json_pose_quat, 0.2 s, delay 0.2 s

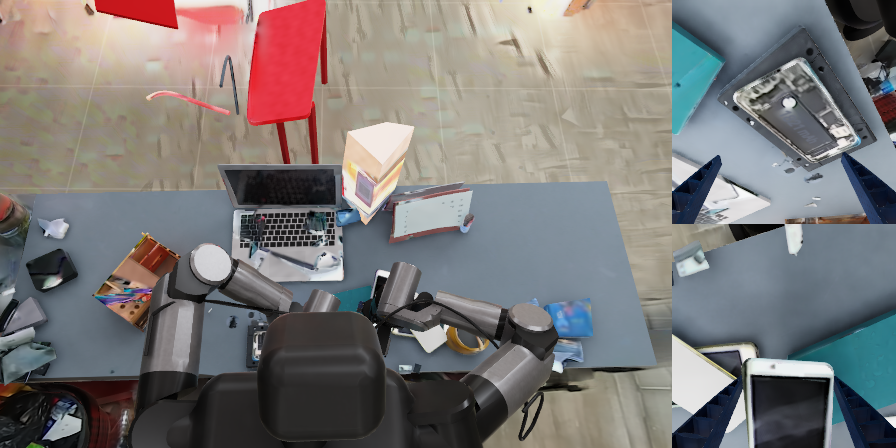R 276 -175 61, 1 4 -100, 25 97 4, 79. L 242 63 83, 11 23 -97, -81 59 5, 100. Camera 0 -45 1351, 39 -1 -92, -3 -100 0
{"right": {"position": [0.276, -0.175, 0.061], "rotation": [0.003, 0.126, 0.992, 0.019], "gripper": 0.079}, "left": {"position": [0.242, 0.063, 0.083], "rotation": [0.101, -0.446, 0.886, 0.078], "gripper": 0.100}}

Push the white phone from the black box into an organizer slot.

{"right": {"position": [0.298, -0.133, 0.068], "rotation": [0.019, -0.109, 0.994, 0.010], "gripper": 0.038}, "left": {"position": [0.257, 0.078, 0.100], "rotation": [0.115, -0.251, 0.959, 0.066], "gripper": 0.101}}
